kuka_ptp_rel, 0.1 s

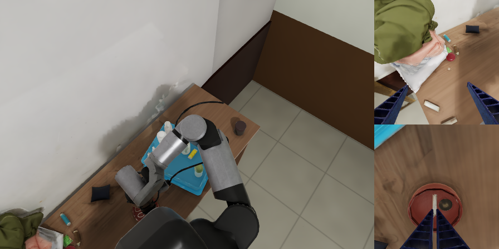R joints -102 -51 91 -118 89 -68 -80, 292 -70 46, 0 -4 -100, -99 17 -1, 8. L joints 65 51 68 -131 125 53 137, 245 402 204, 73 -35 -59, -43 -90 0, 103. Camera 25 -61 1063, 37 -34 -87, -70 -71 -2

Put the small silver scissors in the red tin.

R: PTP_REL {A1 0.40, A2 0.38, A3 0.35, A4 0.28, A5 0.59, A6 0.33, A7 0.12}
R: GRIP(1.1)
